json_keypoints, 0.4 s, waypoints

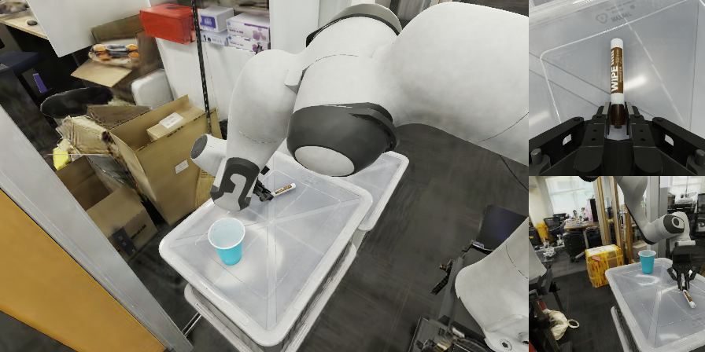R 592 -100 25, -25 -48 -84, -89 46 0, 16. Camera 202 395 722, 45 -56 -70, -81 -58 -5
{"arm": {"points": [622.0, -42.0, 125.2, 607.5, -108.2, 24.6, 575.7, -91.8, 24.7]}}

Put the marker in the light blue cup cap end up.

{"arm": {"points": [618.4, -39.4, 152.4, 599.2, -97.1, 48.5, 581.4, -88.0, 48.6]}}
